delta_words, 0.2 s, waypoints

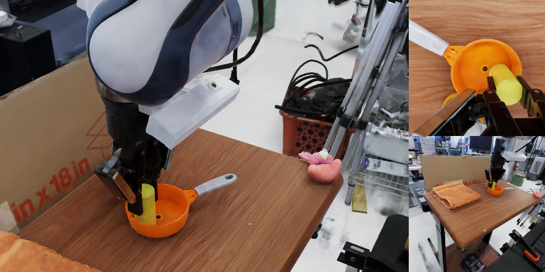R -82 441 539, 0 100 0, -53 0 -85, 30. Camera 491, 0 53 85, 100 0 0

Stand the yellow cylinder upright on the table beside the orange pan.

R right 3 up 38 near 4 tipaway 0 close 30
